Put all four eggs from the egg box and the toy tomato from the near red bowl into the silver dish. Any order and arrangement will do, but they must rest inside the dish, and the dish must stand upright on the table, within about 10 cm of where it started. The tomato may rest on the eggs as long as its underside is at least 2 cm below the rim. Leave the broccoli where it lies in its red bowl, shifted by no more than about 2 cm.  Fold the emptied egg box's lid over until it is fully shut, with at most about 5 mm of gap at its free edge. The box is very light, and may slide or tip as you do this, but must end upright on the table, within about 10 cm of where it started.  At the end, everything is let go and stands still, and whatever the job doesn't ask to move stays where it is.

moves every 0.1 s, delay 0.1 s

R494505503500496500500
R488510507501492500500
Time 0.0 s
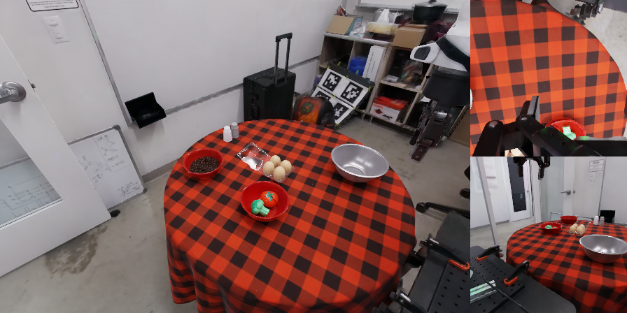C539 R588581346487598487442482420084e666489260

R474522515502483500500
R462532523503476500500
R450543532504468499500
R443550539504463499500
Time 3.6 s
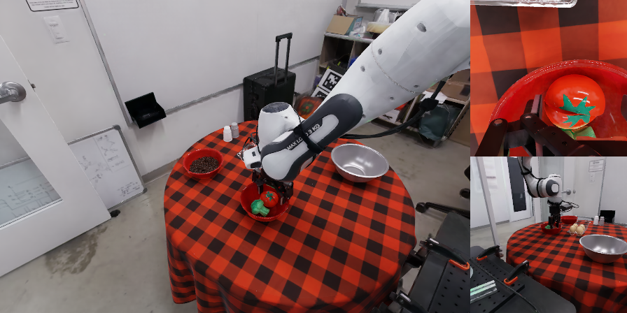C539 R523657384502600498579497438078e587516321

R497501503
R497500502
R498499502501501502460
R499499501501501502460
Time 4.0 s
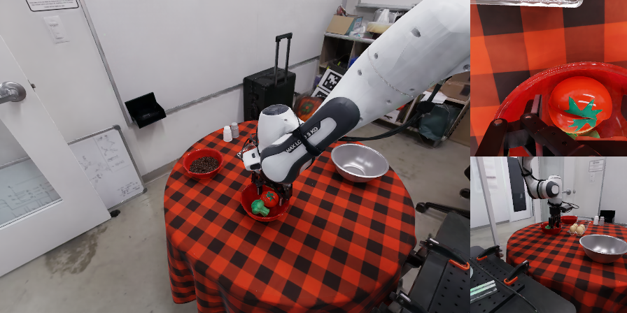C539 R523658384502600499579498439077e586517322

R499500501501501501460
R500500500500501501460
R501500499500501501460
R501500498500501501460
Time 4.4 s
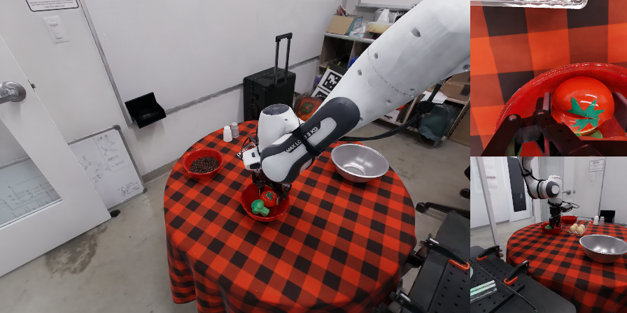C539 R522658385501600500579499439061e586517322

R501491498500501500460
R502482498
R502459498
R504437498
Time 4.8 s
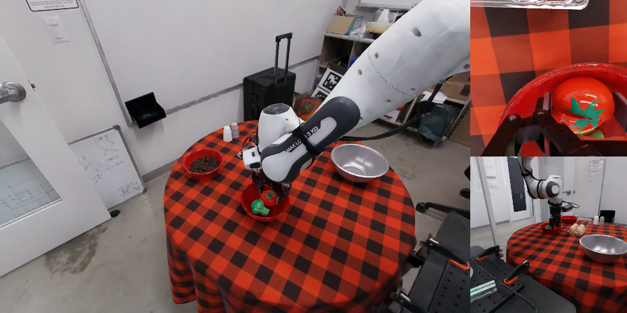C539 R522657385500600500579500438061e587516322

R520422503499504499490
R537414507499507498490
R564435516499514498490
R583459521499519498490
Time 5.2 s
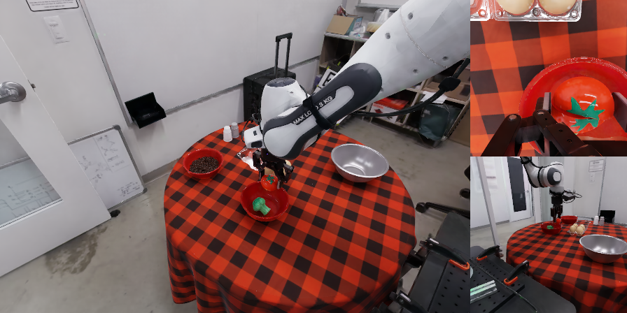C539 R524638389498600501577502436061e594507319

R595482524498523498490
R597495523498525498490
R592499524498525499490
R587499524499525500490
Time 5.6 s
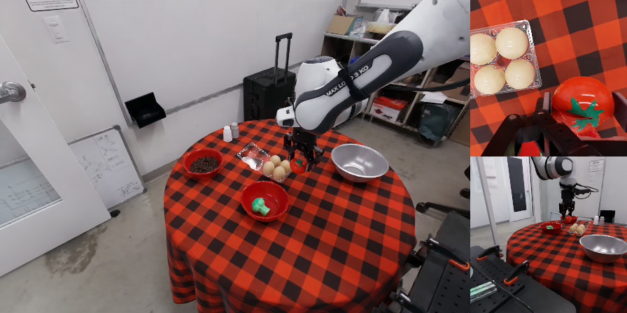C539 R551632399500600500562500422061e604500318

R584497525500525500490
R583496526500525500490
R583495527500526500490
R582495528500526501490
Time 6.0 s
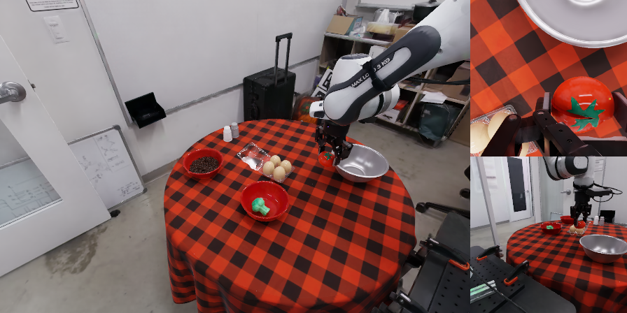C539 R578634409501600499542499409061e611498321

R577495527500524501490
R572496526501523501490
R555497520500518500490
R539498515500514500490
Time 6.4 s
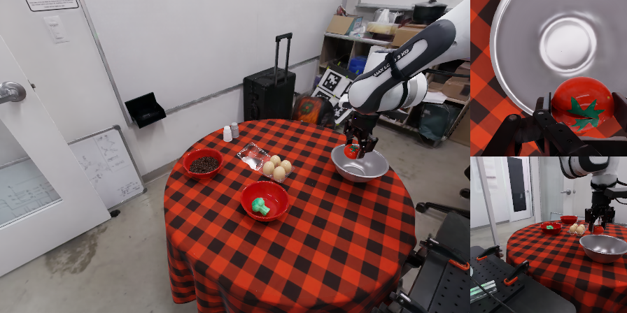C539 R602634418500600500521500402061e618498324

R519498509500509500490
R506499506500506500490
R499498504500504500490
R497498504500503500490
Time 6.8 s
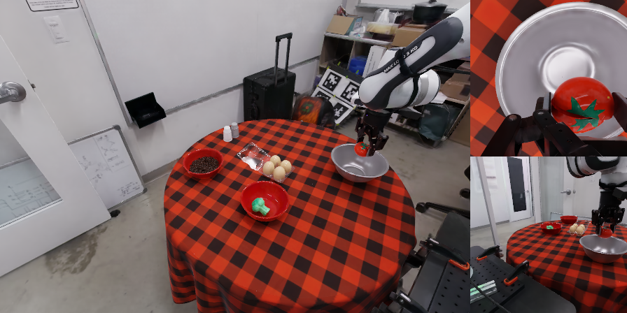C539 R610634420500600500513500401061e620498326

R497498504
R498498504
R498498504
R498499503
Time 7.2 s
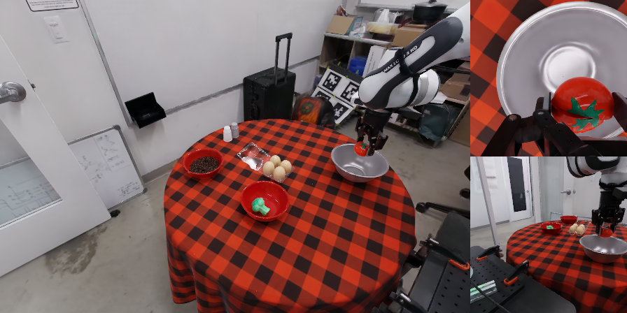C539 R610634420499600500512500401061e620498326

R499499501
hold
hold
hold
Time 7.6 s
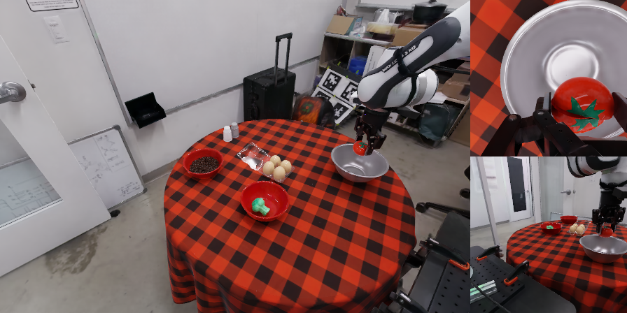C539 R609634421499600501511501401061e620498326

hold
hold
R501508498
R502517497
